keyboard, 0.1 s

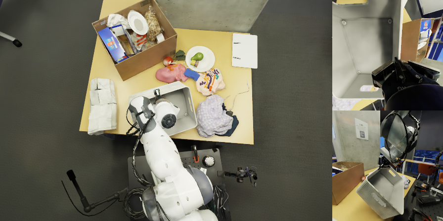R -51 1107 381, -19 77 60, -25 -63 73, 5. Camera 1428, 0 97 25, 100 0 0

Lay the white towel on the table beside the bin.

> d3 f5 w3 k1 e2 l1 x5
